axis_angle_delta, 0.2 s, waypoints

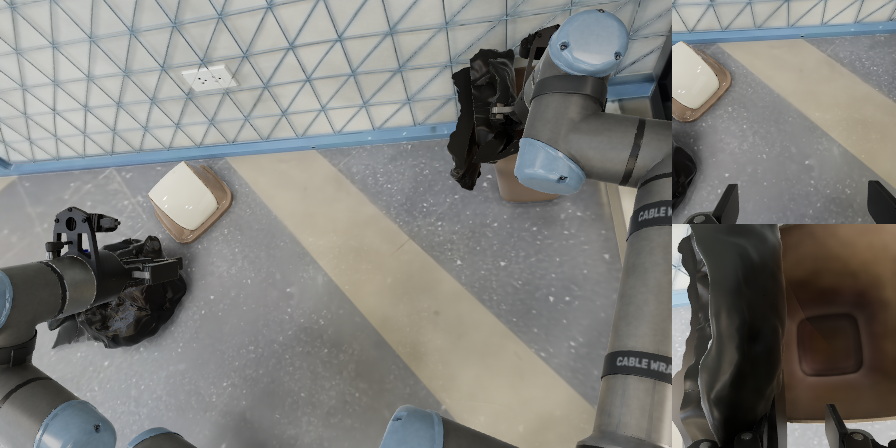R 663 -243 319, 30 17 -94, -4 -98 -19, 42. L 368 335 432, 49 1 -87, 0 -100 -1, 87. Camera 151 -199 1055, 39 32 -86, 13 -95 -29

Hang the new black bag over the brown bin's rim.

right position: -0.2 -3.3 1.4; rotation: -0.95 0.03 -0.30 6.7; gripper: 4.2
left gripper: 8.7
